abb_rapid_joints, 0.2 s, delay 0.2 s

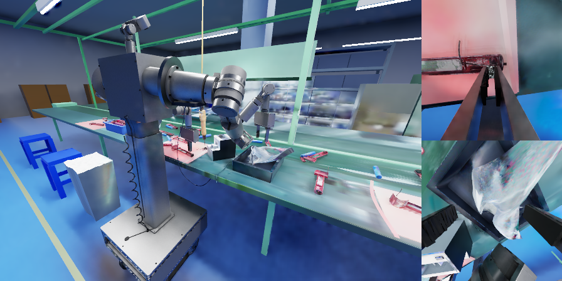R joints 144 -82 -55 -109 -65 143 -25, 419 -542 184, -7 -3 -100, -68 -73 7, 96. L joints 37 115 -9 -61 -50 102 -87, 237 -79 57, 0 0 -100, -22 -98 0, 8. Camera -570 -795 518, 78 52 -34, 55 -84 0
T_ROB_R: MoveAbsJ [143.9,-82.3,-54.8,-108.7,-64.9,142.6,-25.4], vmax, fine, tool0;
T_ROB_R: g_MoveTo 95.9;
T_ROB_L: MoveAbsJ [36.6,115.5,-9.4,-61.2,-49.7,101.7,-86.9], vmax, fine, tool0;
T_ROB_L: g_MoveTo 8.2;

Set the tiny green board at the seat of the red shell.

T_ROB_L: MoveAbsJ [37.6,115.7,-10.3,-61.4,-48.6,102.1,-89.6], vmax, fine, tool0;
T_ROB_L: g_MoveTo 5.9;
